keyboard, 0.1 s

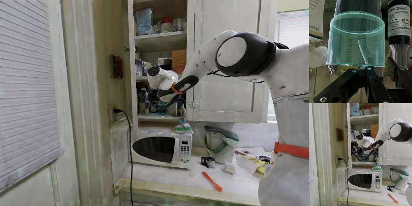R 32 55 941, 11 47 88, -99 4 10, 28. Camera 552, 0 11 99, 100 1 0

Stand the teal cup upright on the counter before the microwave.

-
